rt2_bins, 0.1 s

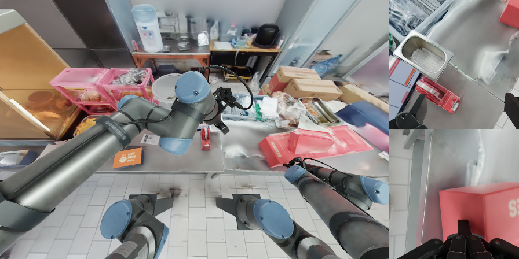R 228 -550 93, 47 14 -87, 87 8 48, 0. L 368 -108 337, 28 -39 -88, -82 -58 0, 88. Camera 76 1 768, 52 0 -86, 0 -100 0

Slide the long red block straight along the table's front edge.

0 124 125 130 128 128 128 255 128 128 128 128 128 128 0
